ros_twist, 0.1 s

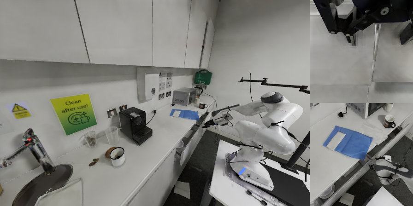R 367 -405 -110, 69 -1 -72, 0 -100 1, 88. Camera 220 784 605, 61 -71 -35, -76 -65 0

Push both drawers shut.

twist: {linear: {x: 0.057, y: -0.004, z: 0.004}, angular: {x: 0.00, y: 0.00, z: 0.00}}
gripper: {position: 0.088}
